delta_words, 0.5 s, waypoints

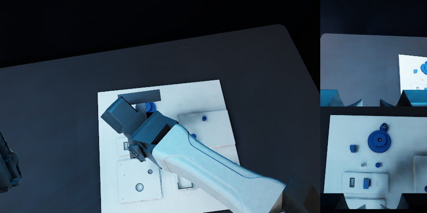R -34 690 199, -8 91 41, 99 1 15, 27. L -287 518 126, -19 63 75, 97 1 23, 31. Camera 769, 0 91 42, 100 0 0

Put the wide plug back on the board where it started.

R left 20 down 9 away 12 cw 2 tipright 1 open 1 L right 0 close 1
